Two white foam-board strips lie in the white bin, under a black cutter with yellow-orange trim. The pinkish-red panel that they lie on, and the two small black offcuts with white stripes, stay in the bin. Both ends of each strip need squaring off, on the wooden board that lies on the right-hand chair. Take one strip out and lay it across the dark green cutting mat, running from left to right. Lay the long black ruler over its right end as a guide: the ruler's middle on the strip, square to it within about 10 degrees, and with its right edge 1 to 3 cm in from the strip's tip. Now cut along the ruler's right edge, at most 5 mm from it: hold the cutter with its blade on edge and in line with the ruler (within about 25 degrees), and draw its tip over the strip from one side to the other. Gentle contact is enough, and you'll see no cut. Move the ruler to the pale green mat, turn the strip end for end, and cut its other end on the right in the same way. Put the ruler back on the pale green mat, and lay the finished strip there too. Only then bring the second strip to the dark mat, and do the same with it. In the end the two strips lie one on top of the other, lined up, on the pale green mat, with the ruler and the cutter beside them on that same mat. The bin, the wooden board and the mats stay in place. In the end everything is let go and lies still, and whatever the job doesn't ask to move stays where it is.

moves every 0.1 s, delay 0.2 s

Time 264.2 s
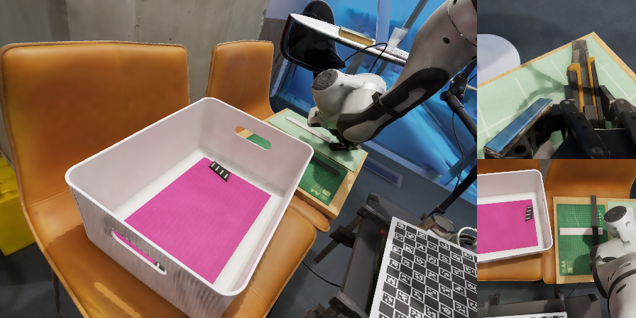C536 R634605437569565531542499409032e615480334

R500498498
R500498498
R500498498
R500498498500500500524
R500498498500500500524
R500498498500500500524
R500499497499500500517
R501500497499500500508
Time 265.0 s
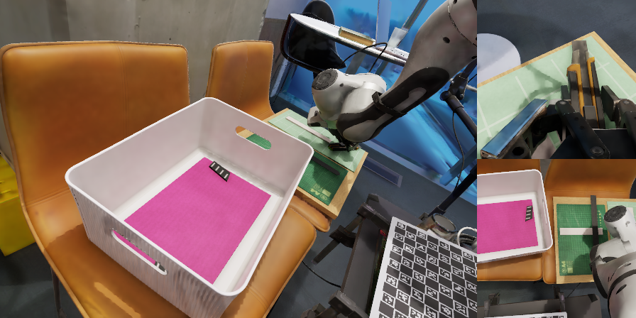C536 R634605437569566531542499409044e615480334

R501501497
R501501497
hold
hold
hold
